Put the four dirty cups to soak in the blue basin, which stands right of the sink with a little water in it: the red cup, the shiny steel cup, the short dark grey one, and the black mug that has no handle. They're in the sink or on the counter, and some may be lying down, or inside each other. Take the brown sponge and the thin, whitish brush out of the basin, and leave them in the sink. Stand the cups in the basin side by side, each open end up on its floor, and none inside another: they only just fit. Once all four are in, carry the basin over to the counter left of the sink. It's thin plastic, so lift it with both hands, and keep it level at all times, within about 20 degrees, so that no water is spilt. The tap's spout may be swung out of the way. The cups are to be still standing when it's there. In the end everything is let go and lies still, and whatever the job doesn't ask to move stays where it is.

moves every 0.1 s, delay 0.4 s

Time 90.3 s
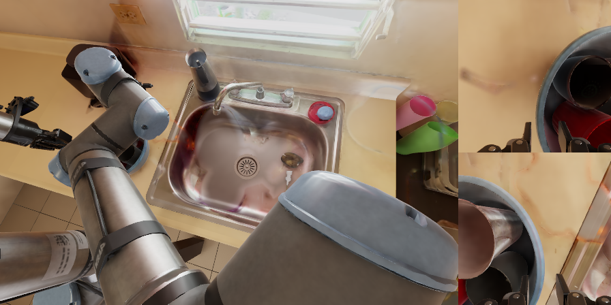C569 R411638318475597497596526512030 L347638311526596503596474512031

R504485500499500500517 L495483498500500500519
R501492500500500500518 L497491499500500500518
R500496500500500500508 L498495499501500501511
R500498500 L499497499
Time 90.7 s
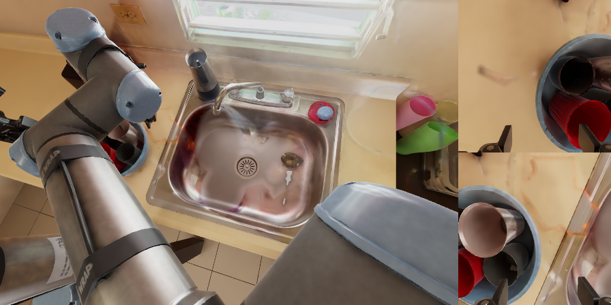C569 R414625318475597497596525512071 L344625311526597503596474512070

L499498500
hold
hold
hold
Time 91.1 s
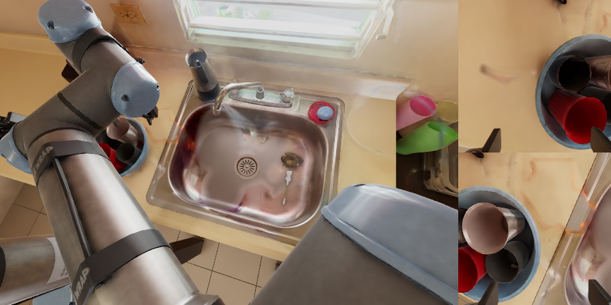C569 R415622318475597497596525512088 L343622311526596503596474512088

hold
hold
hold
hold
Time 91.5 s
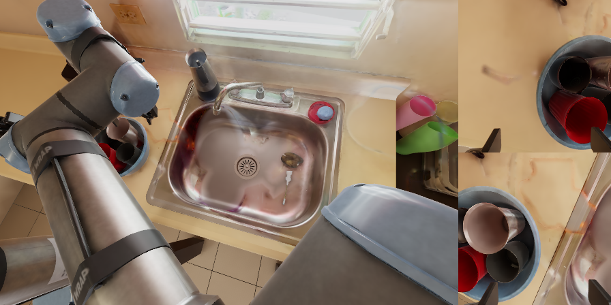C569 R415622318475597497596525512088 L343621311525597503596475511088

hold
hold
hold
hold
